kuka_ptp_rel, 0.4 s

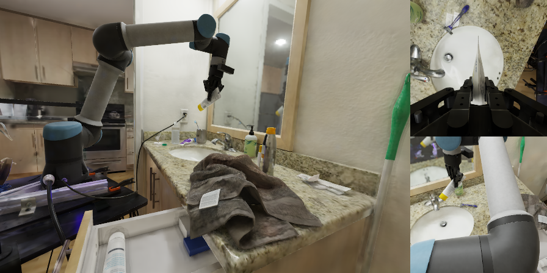R joints -224 -69 57 -71 -85 59, 316 541 319, -15 -4 -99, -22 -97 7, 14. Camera 831 -197 234, -59 80 -13, 80 60 5

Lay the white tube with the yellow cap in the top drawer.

PTP_REL {A1 0.19, A2 0.09, A3 -0.06, A4 -0.21, A5 -0.30, A6 0.26}
GRIP(0.4)
